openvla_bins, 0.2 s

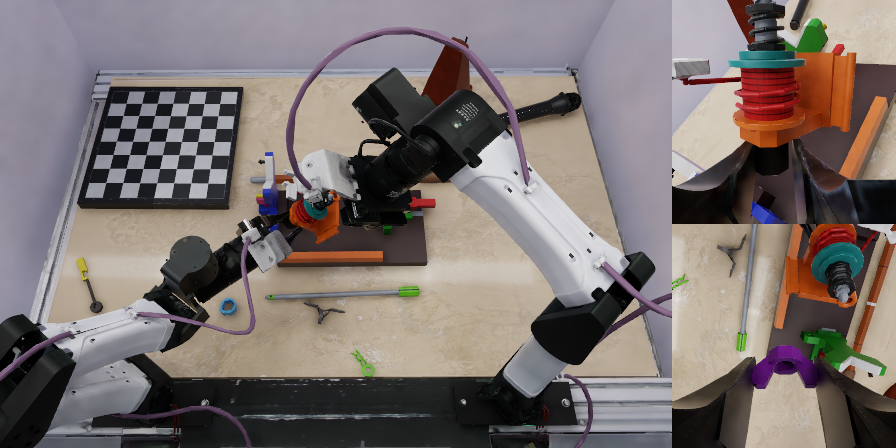R 41 -21 777, -51 37 78, -21 -93 30, 44. L -72 -5 895, 79 -54 28, 55 83 6, 25. Camera 957, -1 -48 -88

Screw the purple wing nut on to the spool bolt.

123 117 131 126 122 134 94 128 128 128 128 128 128 38
